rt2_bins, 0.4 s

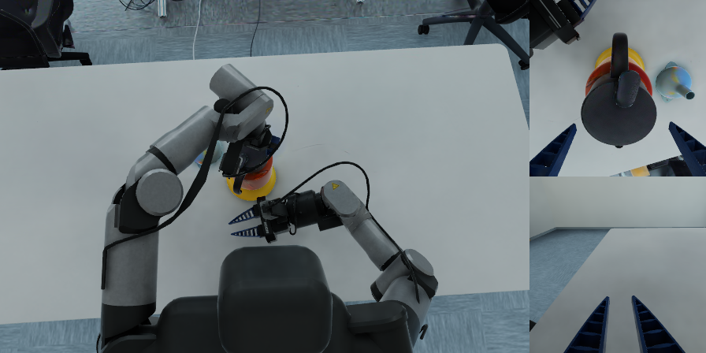R 289 51 137, -19 96 -21, 98 19 -1, 25. L 473 8 261, -1 0 -100, 37 93 0, 101. Camera 36 -15 1363, 31 -1 -95, -4 -100 0

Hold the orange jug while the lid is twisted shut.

0 128 128 128 128 128 128 192 128 128 141 128 128 128 0
